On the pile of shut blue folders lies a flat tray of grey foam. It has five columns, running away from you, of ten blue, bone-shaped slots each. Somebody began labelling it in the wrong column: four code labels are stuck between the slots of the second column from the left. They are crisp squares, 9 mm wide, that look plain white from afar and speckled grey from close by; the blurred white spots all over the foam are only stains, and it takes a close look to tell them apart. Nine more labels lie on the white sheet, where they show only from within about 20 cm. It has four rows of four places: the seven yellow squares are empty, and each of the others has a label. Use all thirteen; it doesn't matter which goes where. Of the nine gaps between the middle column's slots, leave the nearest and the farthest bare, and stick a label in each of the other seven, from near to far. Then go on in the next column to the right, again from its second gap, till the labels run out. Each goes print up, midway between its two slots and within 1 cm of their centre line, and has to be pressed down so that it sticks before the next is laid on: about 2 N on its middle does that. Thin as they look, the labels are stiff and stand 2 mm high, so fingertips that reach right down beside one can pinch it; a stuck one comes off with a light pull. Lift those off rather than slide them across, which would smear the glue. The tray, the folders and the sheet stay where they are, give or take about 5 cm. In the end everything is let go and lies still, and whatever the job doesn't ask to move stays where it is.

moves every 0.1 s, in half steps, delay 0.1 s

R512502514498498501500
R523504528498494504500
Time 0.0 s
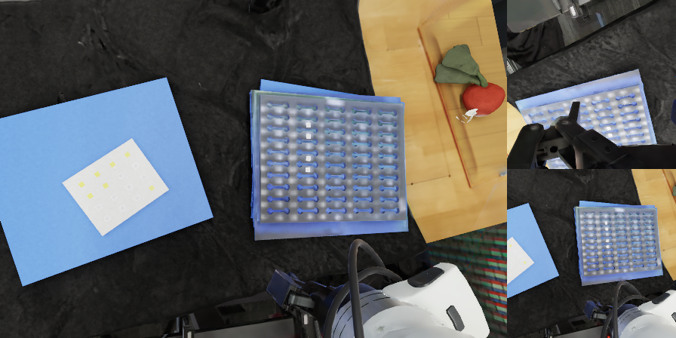C575 R550616225517598505405515528083e539510110

R549510561497488507500
R576514591497484509500
R602522619493480512500
R617530638490476514500
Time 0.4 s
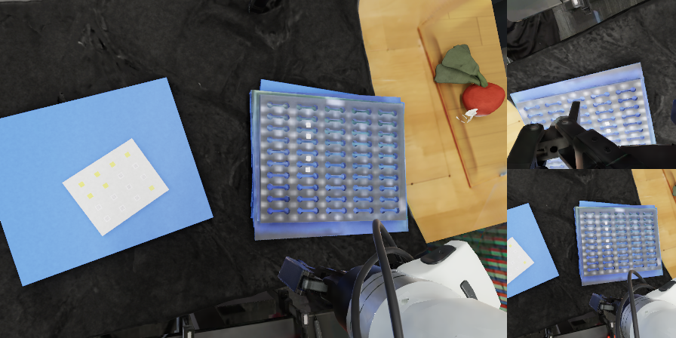C575 R555617231513599506403512523083e541508117

R617536641490476514500
R613540639492476513500
R597540625492478510500
R582536614494480509500
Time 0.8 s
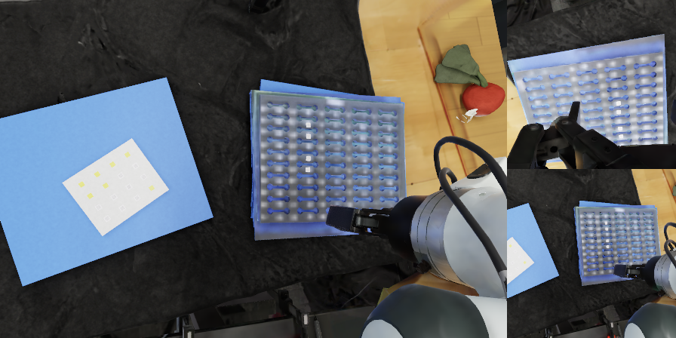C575 R569621245507600503401506513083e546505137

R561530596495484511500
R549524582497488509500
R536518562498490508500
R528514546500494507500
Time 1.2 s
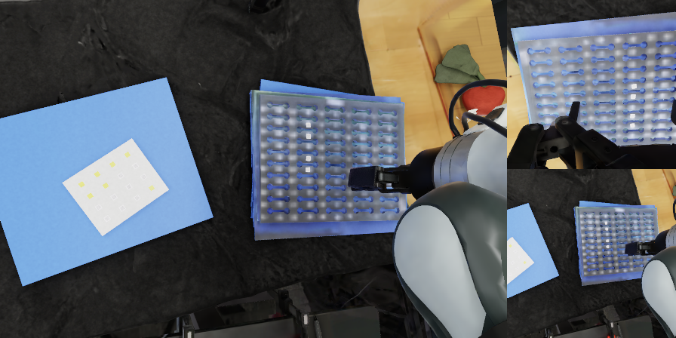C575 R580627259503600500400503504083e552507157

R517508530499496506500
R513502520
R509498513
R507494510
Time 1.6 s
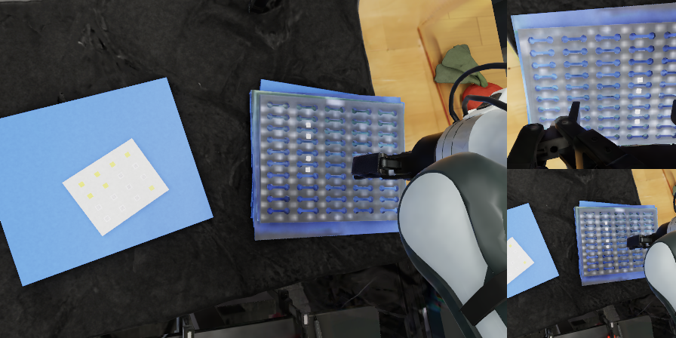C575 R582629263502600499400502503083e553509162

R505492508
R505492508
R505492508
R506494506
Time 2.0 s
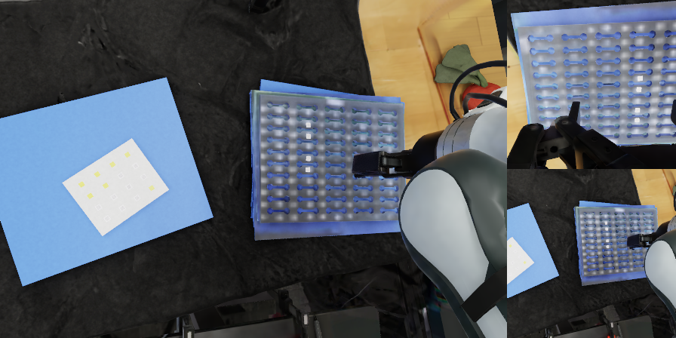C575 R582629264501600500400501503083e553509163

R504498502
hold
hold
hold
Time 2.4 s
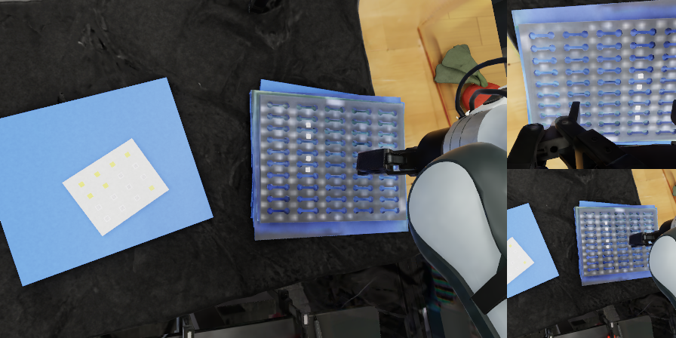C575 R583629264500600500400500502083e554509163

hold
hold
hold
R492506510500498500460
R485516524500498500460
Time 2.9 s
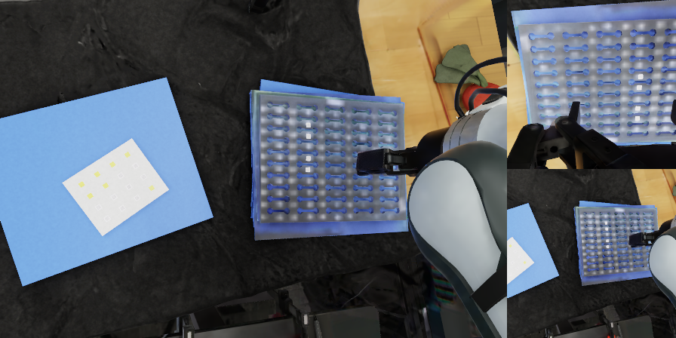C575 R583629264500600499400500502082e554509164

R472536549500496500460
R459556572500496500460
R450582595502496499460
R447600609503496498468
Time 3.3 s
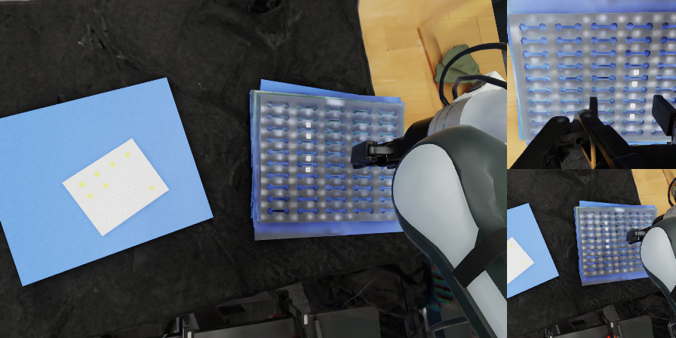C575 R580633269499600498400499499048e554512169

R453608607503498498478
R460608600503500498487
R471598584
R478588572505502497500
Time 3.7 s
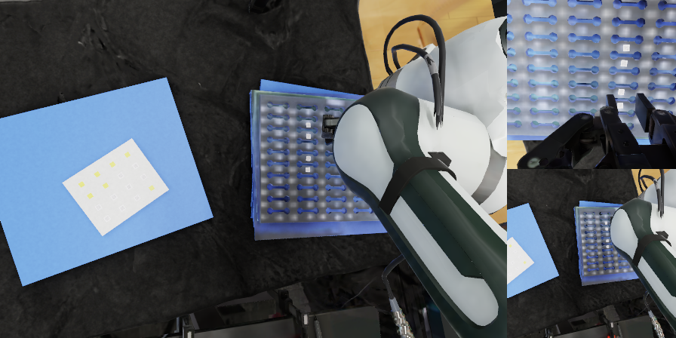C575 R572648281499600497400499496021e555520184

R486574555505502497500
R490562543505502497500
R495544532507502496500
R497532524507502496500
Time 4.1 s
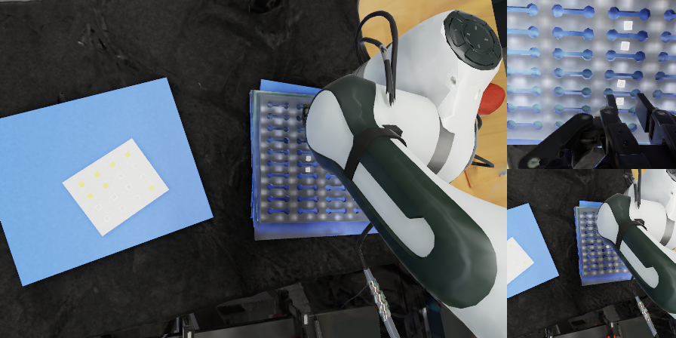C575 R570659287498600497400498495021e556527193

R498520518507502496500
R497512517507502496500
R495506515507502496500
R497504514507502496500
